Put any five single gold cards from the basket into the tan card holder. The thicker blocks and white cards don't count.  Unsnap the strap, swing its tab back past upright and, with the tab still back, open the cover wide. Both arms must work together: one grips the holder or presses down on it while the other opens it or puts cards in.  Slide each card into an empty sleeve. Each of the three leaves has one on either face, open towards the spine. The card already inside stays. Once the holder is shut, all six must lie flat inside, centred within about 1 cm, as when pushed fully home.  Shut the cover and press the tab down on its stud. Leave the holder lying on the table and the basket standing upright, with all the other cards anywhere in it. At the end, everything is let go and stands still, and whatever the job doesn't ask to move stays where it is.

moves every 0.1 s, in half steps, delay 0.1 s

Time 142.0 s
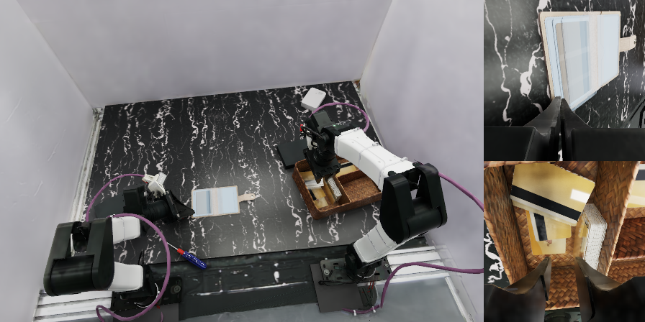C557 R560701367504597522594488533026 L454718346562554556567425498000

R510486503 L493518489491498505500
R506490503 L493518489491498505500
R502494500 L493518489491498505500
R500500498 L493520489491498505500
R500502500 L493518489491498505500
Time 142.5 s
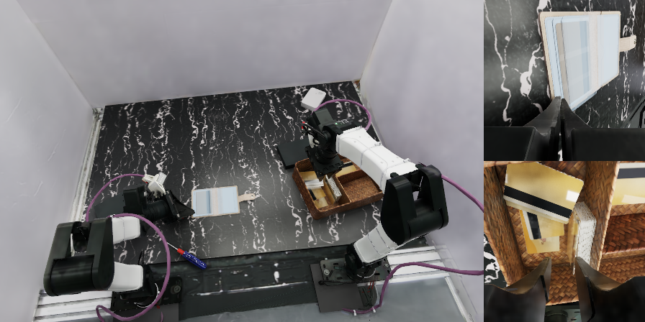C557 R561698368506597524594486532026 L454718346562554556567425498000

L493518489491496505500
L493518489491496505500
R498504500 L493518489491498505500
R498504500 L491518489491496505500
R498504500 L493520489491496505500
R498504500 L493520489491498505500
R498504500 L493518489491498505500
R502510516492502497474 L493518489491498505500
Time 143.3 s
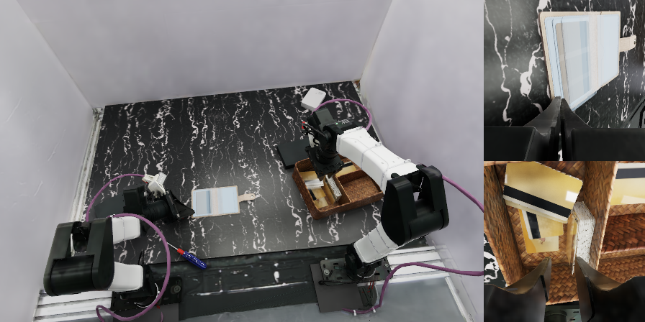C557 R561698368506597524594486532026 L454718346562554556567425498000

R504516533485504494474 L493518489491498505500
R507520547477504491483 L493520489491498505500
R509522547475504491500 L493520489491498505500
R511516529479502492500 L493518489491496507500
R513514513481502492500 L493518489491498505500
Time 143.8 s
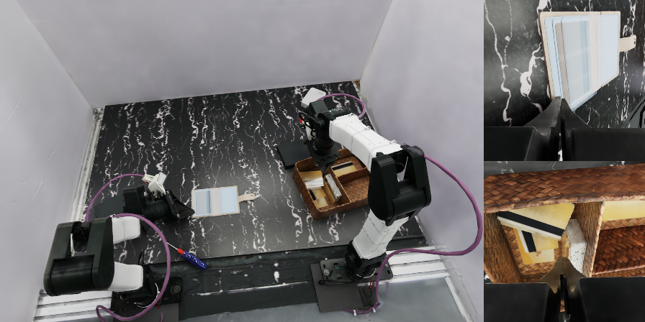C557 R562701376509598516594486531000 L454718346562554556567425498000

R512514503485500492500 L491518489491498505500
R512516503487500494500 L493518489491498505500
R510516499489500495500 L493520489491498505500
R510516501490500495500 L493518487491498505500
R510516503490502495500 L493518489491498505500
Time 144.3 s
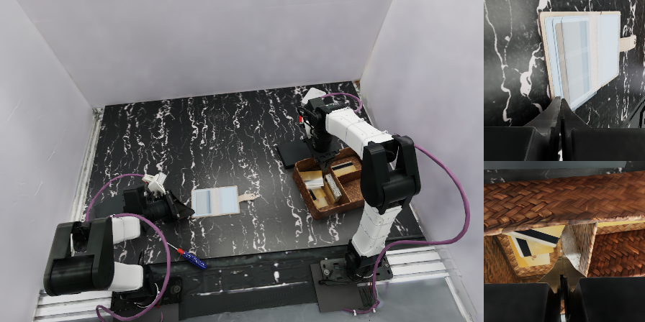C557 R563704378511599510594486532000 L454718346562554556567425498000

R510518503490502495500 L493518489491498505500
R510518503490502495500 L493518489491498505500
R510514501492500495500 L493518489491498507500
R506508499494500495500 L493520489491498505500
R506504499 L493518489491498505500
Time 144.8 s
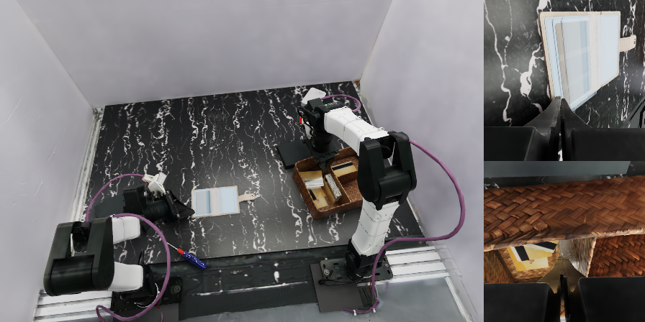C557 R564706378512599506594486532000 L454718346562554556567425498000

R506502499 L493518489491496505500
R506502499 L493518489491498505500
R506502499 L493520489491498505500
R504504498 L493518489491498505500
R504504498 L493518489491498505500
R502502498 L493518489491498505500
L493518489491498505500
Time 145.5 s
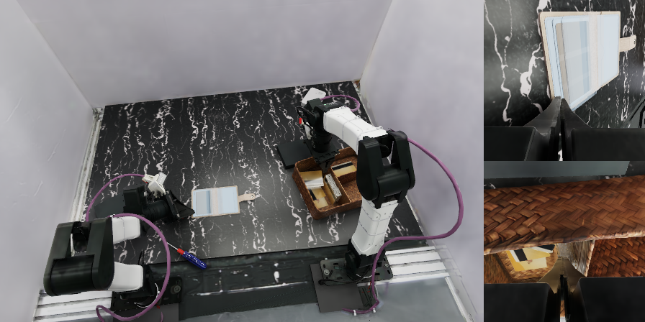C557 R564707379514599505593485532000 L454718346562554556567425498000

L493518489491496505500
L493518489491498505500
L491518489491496507500
L493518489491496505500
R500508498 L493520489491498505500
R498516498 L493520489491498505500
R498524498 L491520489491496505500
R498532496 L493518489491496505500
R501532488 L493518489491498505500
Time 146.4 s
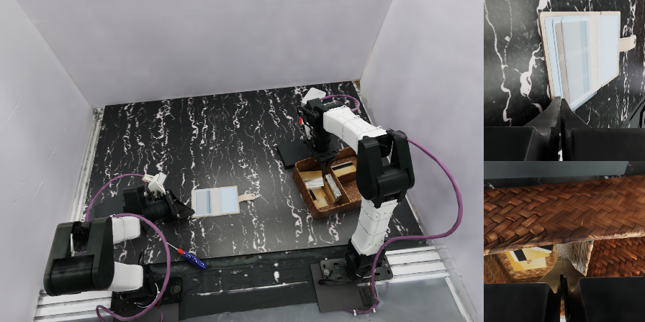C557 R564707379514599505593485532000 L454718346562554556567425498000

R504528480 L493518489491498505500
R505520476 L493518489491496505500
R505512476 L493518489491498505500
R505506476 L493518489491498505500
R505498474 L493518489491496505500
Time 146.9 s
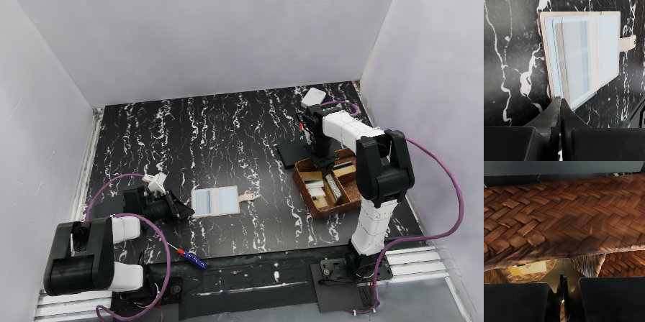C557 R565711375515599502593485533000 L454718346562554556567425498000

R505492476506500503500 L493518489491496507500
R505492476508500503500 L491518489491496505500
R507494477506500503500 L491518489491496505500
R507496477 L493518489491498505500
R504496482 L493518489491498505500
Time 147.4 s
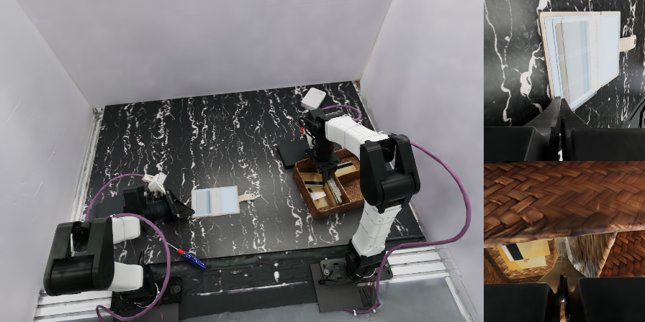C557 R567711371515599502593485533000 L454718346562554556567425498000

R504498480 L493518489491498505500
R504498478 L493518489491498505500
R504498480 L493518489491498505500
R504496486 L493518489491498505500
R501498492506500503500 L493518489491498505500
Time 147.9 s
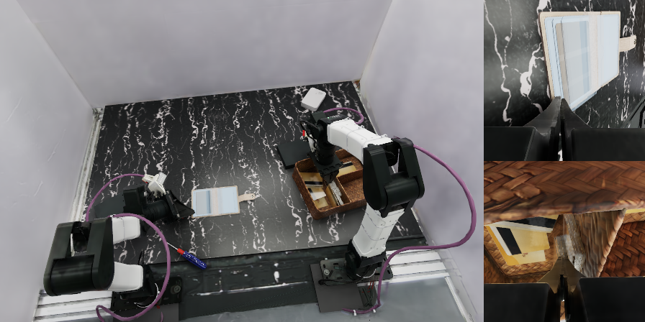C557 R567711369515599502593485532000 L454718346562554556567425498000

R501498494 L493518489491498505500
R501500494 L493518489491498505500
R501498494 L493518489491498505500
R501498494 L493518489491498505500
R501498494 L493518489491498505500
